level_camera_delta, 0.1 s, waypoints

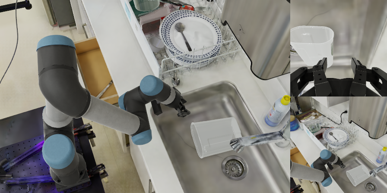R 172 1367 744, 54 83 13, -24 0 97, 49. Camera 1419, 0 86 50, 100 0 0

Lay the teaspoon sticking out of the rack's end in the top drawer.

R493471525495473503499
